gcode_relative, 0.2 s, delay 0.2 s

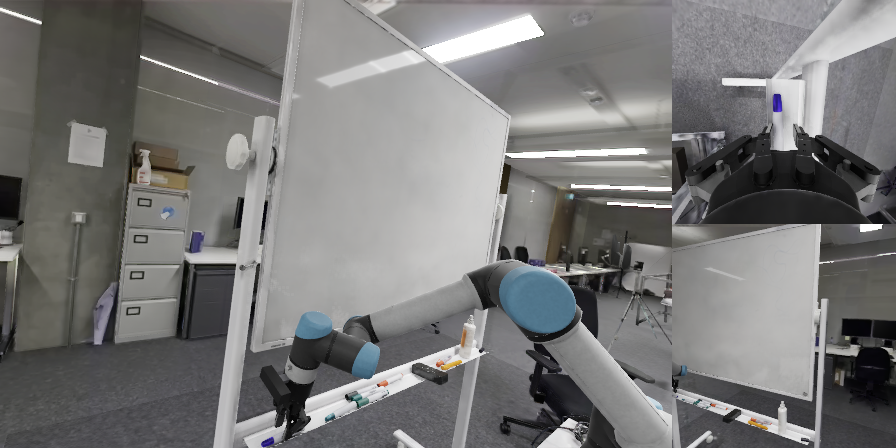R 510 613 17, 21 1 -98, 98 5 21, 32. Camera -119 1051 568, 78 -63 -6, -61 -78 15

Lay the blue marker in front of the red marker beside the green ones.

G91 G1 X0.2 Y0.0 Z-1.1 A0.0 B0.0 C0.0 S32.2
